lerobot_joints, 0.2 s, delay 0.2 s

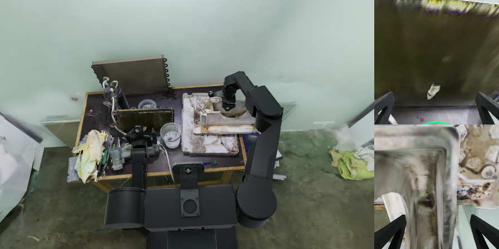R joints -82 22 95 -35 -62 70 59, 580 -231 144, -1 -2 -100, 100 -6 -1, 78. L joints -2 -4 1 113 4 2 -42, 443 223 136, 93 1 -36, 1 -100 0, 99. Camera -119 -3 1198, 48 0 -88, -4 -100 -2
{"right_j1.pos": -81.5, "right_j2.pos": 22.0, "right_j3.pos": 95.3, "right_j4.pos": -35.5, "right_j5.pos": -61.5, "right_j6.pos": 70.1, "right_j7.pos": 58.8, "right_grip.pos": 78, "left_j1.pos": -1.8, "left_j2.pos": -4.5, "left_j3.pos": 0.7, "left_j4.pos": 112.9, "left_j5.pos": 4.2, "left_j6.pos": 1.6, "left_j7.pos": -42.2, "left_grip.pos": 99}

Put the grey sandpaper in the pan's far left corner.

{"right_j1.pos": -86.5, "right_j2.pos": 29.8, "right_j3.pos": 96.7, "right_j4.pos": -56.0, "right_j5.pos": -78.6, "right_j6.pos": 51.7, "right_j7.pos": 73.1, "right_grip.pos": 80, "left_j1.pos": -1.8, "left_j2.pos": -4.5, "left_j3.pos": 0.7, "left_j4.pos": 112.9, "left_j5.pos": 4.2, "left_j6.pos": 1.6, "left_j7.pos": -42.2, "left_grip.pos": 99}
